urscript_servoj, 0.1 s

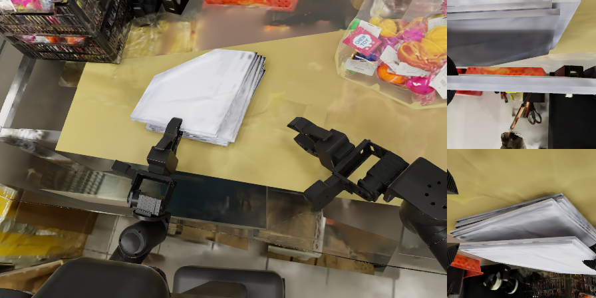R joints 45 -83 -35 -119 16 -19 19, 451 -252 140, 61 61 -50, 35 35 87, 47. L joints 6 15 -34 -123 88 -24 24, 495 68 92, 97 -21 -10, 10 -2 99, 7. Camera 160 -196 852, 32 16 -93, 6 -99 -15
servoj([0.7870, -1.4431, -0.6103, -2.0788, 0.2721, -0.3316, 0.3317]) # right
rq_move(129) # right
servoj([0.1014, 0.2576, -0.5858, -2.1525, 1.5440, -0.4115, 0.4237]) # left
rq_move(236) # left

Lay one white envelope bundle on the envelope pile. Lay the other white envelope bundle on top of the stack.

rq_move(128) # right
servoj([0.0605, 0.2888, -0.6362, -2.1282, 1.5743, -0.4585, 0.4195]) # left
rq_move(255) # left
